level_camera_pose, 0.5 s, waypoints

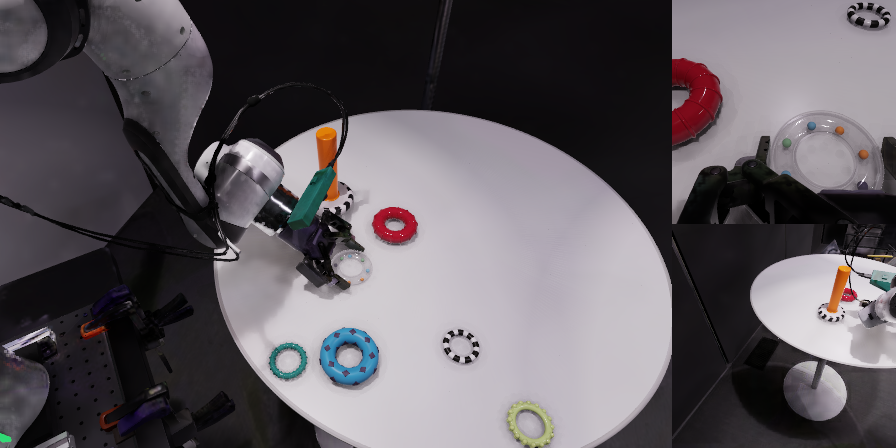R 36 679 497, 78 57 -28, -33 -1 -94, 87. Camera 691, 0 74 67, 100 0 0
R509670374578557472467499406087

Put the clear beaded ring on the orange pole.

R509670375577557473467500406087
